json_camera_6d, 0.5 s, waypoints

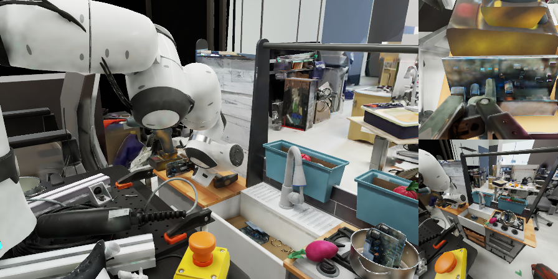R -104 109 1200, -56 17 81, 79 -20 58, 55. Camera 512, 0 -95 -31
{"arm": {"position": [-0.104, 0.109, 1.200], "rotation": [-0.258, -0.966, 0.025, 0.789, -0.196, 0.582], "gripper": 0.055}}

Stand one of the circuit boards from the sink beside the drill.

{"arm": {"position": [-0.108, 0.112, 1.200], "rotation": [-0.264, -0.964, 0.029, 0.786, -0.198, 0.585], "gripper": 0.015}}
